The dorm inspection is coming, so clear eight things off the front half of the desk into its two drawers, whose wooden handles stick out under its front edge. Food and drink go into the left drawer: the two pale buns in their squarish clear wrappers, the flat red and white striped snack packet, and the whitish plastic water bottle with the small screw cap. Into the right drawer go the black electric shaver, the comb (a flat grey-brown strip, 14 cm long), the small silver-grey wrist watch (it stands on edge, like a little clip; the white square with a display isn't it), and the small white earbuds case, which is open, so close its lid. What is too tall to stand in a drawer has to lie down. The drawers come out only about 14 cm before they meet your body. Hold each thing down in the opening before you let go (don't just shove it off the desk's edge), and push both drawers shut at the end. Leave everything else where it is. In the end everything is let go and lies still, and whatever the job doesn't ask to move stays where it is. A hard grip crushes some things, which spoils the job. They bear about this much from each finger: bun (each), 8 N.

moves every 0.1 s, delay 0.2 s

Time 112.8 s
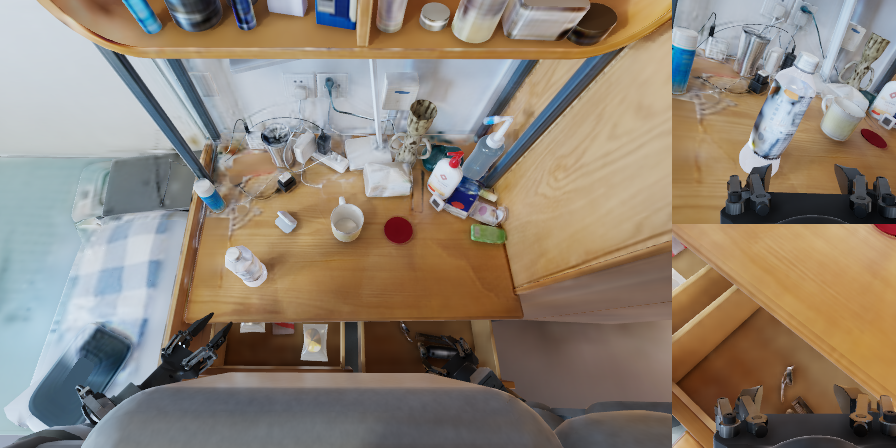C567 R560703257478587544575486564070e640570229 L439670273552533578583462460063e388577160

L496472539526514510500e515555511
L496481528519511509500e512544512
L496489518512506506500e508528510
L497496508505502502500e503512505
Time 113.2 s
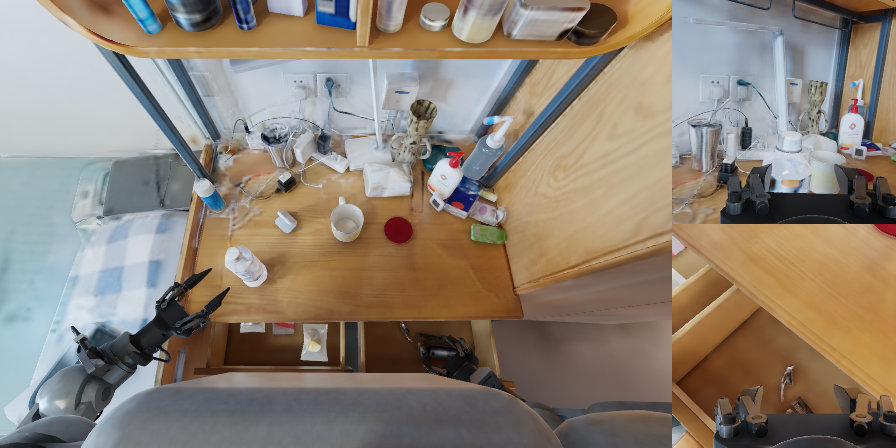C567 R560703257478587544575486564070e640570229 L440657290569510572573493432063e394598162

L499500502
hold
hold
hold
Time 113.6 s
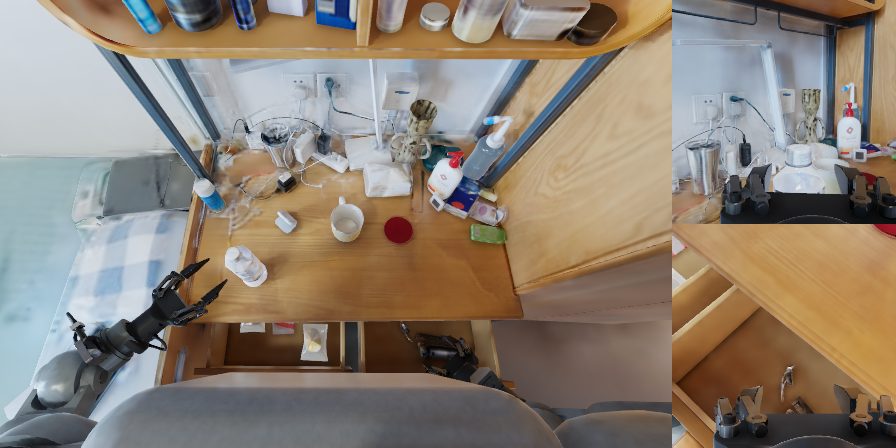C567 R560703257478587544575486564070e640570229 L440655293571508570570500429063e396605165

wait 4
L508501510
L517502520
L523501522
L522500519
L516500513
L511499508
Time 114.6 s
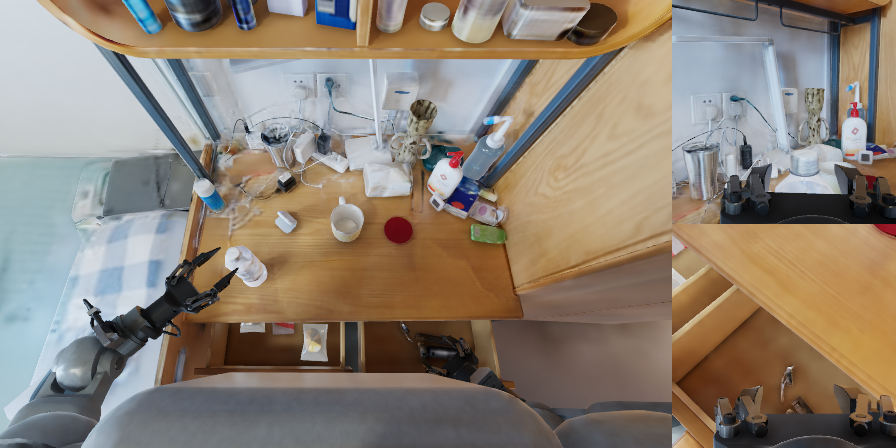C567 R560703257478587544575486564070e640570229 L445656300570508571571500429063e396610168

L505500504500500500460
L503500501500500500460
L502500500500500500460
L502500499500500500467
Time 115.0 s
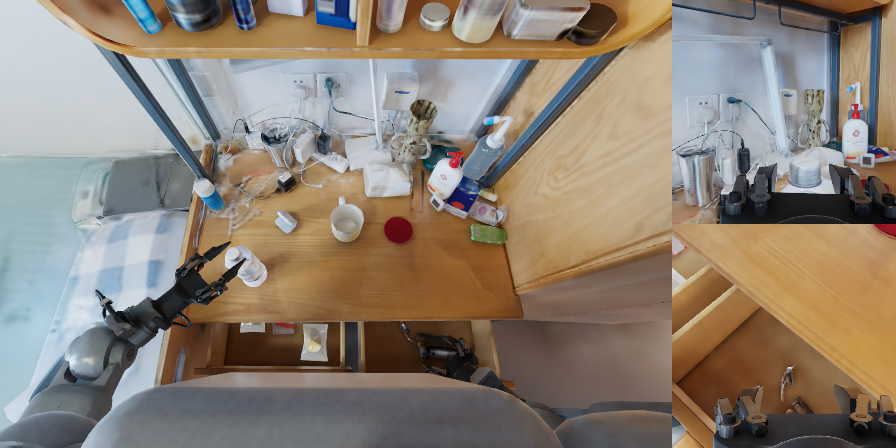C567 R560703257478587544575486564070e640570229 L448656303570508571571501429043e396612170

L501500499500500500472
L501500499499500500472
L501500500499500500472
L500494499
